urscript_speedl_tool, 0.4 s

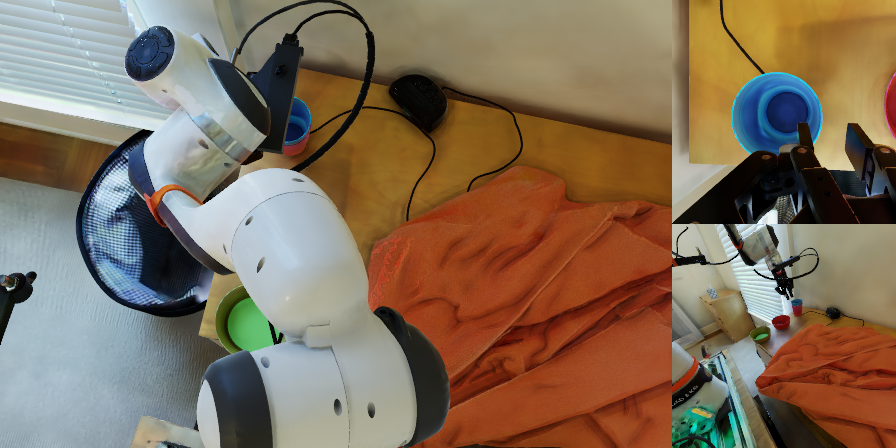R -100 1195 418, 33 94 6, -20 13 -97, 30. Camera 1338, 0 97 23, 100 0 0

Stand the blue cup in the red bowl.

speedl(in_tool([0.002, 0.001, 0.041, 0.00, 0.00, 0.00]), a=5)
rq_move(168)
